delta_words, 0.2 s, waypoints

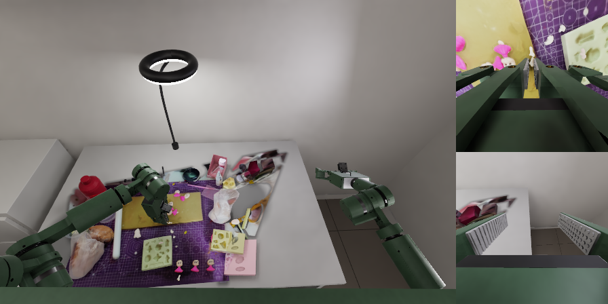R 428 732 557, 3 66 75, 100 -2 -2, 85. L -261 882 400, 0 100 0, -20 0 -98, 8. Base. Camera 905, 1 74 67, 100 -1 0

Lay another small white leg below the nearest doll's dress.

R right 0 L up 2 near 1 tipaway 0 close 5 B500500500
